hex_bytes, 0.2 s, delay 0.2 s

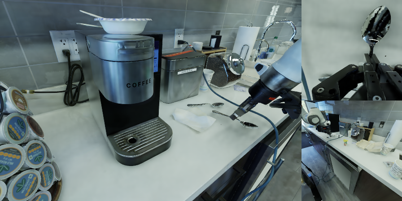R 335 330 472, -29 91 29, -73 -1 -68, 7. Camera 367, 1 49 87, 100 -1 0

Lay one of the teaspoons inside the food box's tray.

7B26D076D8127FA81AFE9
